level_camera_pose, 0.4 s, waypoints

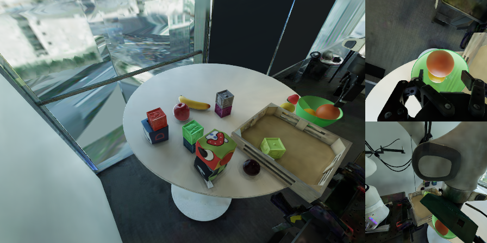R 573 376 469, 0 100 -2, -53 -1 -85, 78. Camera 505, -2 71 70, 100 2 0
R643594367500600498447499415078

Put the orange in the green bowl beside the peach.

R643577366500600500446500416087
